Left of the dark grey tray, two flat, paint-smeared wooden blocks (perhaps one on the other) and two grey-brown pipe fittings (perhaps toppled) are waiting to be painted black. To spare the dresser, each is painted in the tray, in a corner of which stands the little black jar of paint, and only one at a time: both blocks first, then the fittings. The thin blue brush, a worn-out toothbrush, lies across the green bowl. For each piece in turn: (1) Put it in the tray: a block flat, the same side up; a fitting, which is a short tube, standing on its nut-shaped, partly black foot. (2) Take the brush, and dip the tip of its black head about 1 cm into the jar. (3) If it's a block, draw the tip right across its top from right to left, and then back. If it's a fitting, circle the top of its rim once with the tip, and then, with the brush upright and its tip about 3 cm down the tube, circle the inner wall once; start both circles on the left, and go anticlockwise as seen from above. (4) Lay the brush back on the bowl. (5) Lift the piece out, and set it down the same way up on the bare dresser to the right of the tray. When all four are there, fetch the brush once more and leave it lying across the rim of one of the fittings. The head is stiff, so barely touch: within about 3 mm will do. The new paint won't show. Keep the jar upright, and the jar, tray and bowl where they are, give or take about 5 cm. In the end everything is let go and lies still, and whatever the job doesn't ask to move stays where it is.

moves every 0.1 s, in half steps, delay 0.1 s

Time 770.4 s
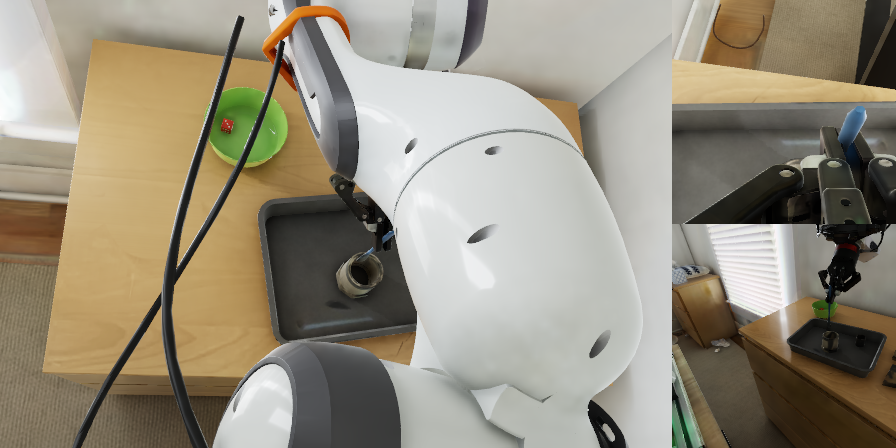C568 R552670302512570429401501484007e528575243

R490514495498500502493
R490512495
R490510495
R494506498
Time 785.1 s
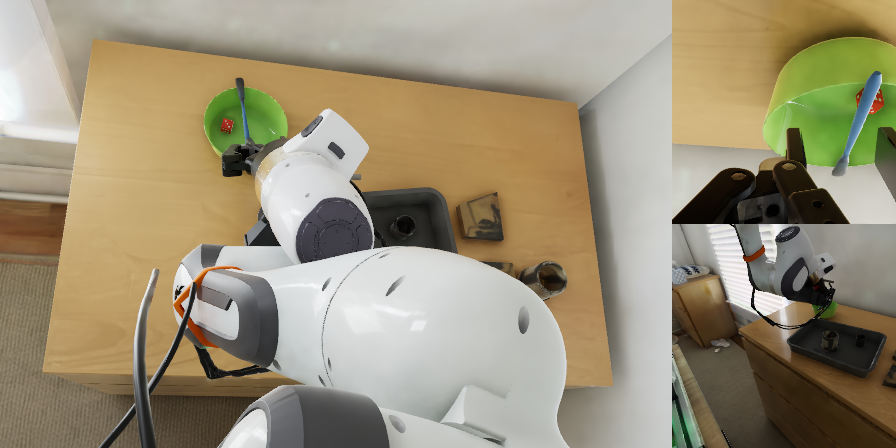C568 R519693343491579561401500485041e526565236

R543496450476500497527
R543496450476500497518
R543498450478500497509
R543498450478498497500
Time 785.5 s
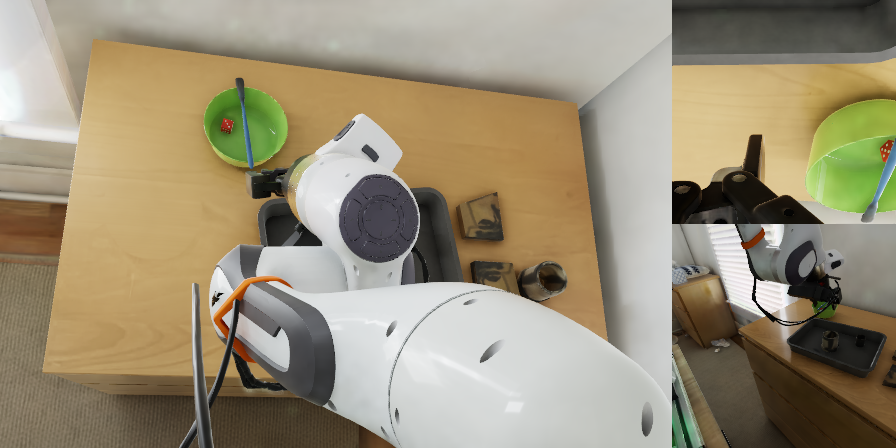C568 R530692331494589544401500485077e532558226

R541498450476498497500
R543496450476500497500
R544494452478500497500
R542496454478500499500
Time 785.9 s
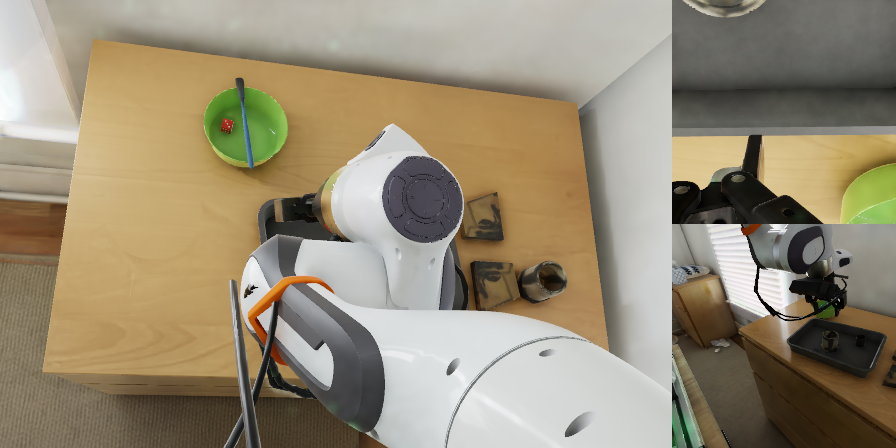C568 R539692320496596528401501485078e534554219

R544496454476500499500
R525496475486498497500
R519496479490498497500
R519500473488500499500
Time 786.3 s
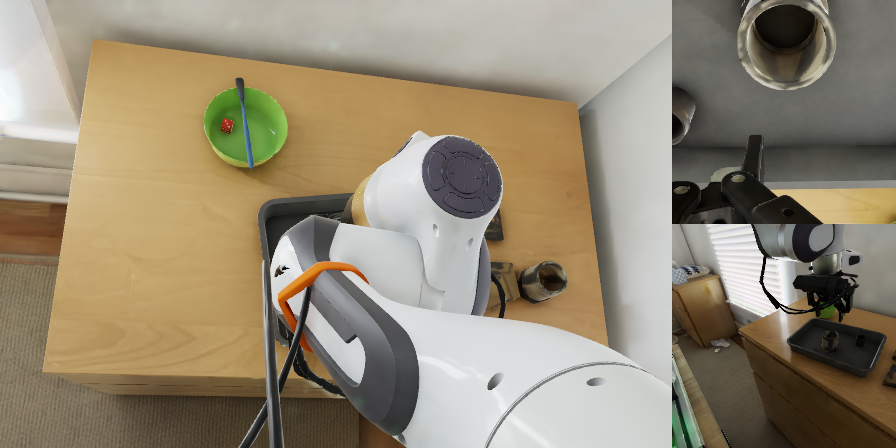C568 R547691312498599516401500485078e535552215

R534498468486500497500
R519496489492500500500
R508500490494500500500
R513500489494500500500
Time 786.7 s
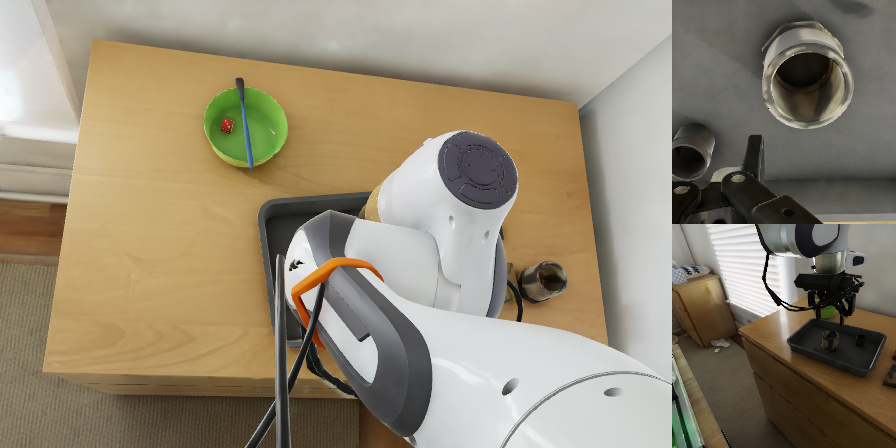C568 R551691307499600508401500485078e534551214

R519498487492500498500
R514498491494500498500
R510498493494500498500
R510500491
